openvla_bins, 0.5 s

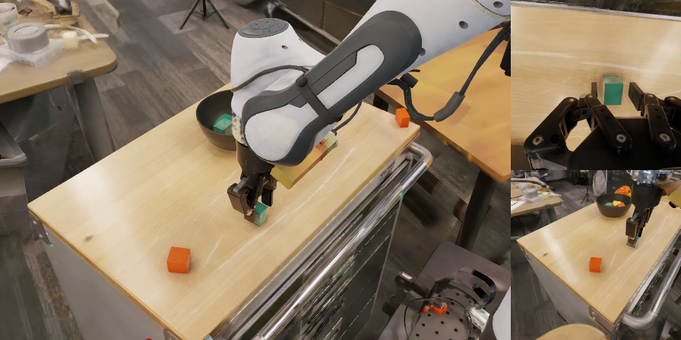R 6 68 912, 0 75 66, -59 53 -61, 48. Camera 686, 0 -75 -66

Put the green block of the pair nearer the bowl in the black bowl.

128 128 128 128 127 126 13
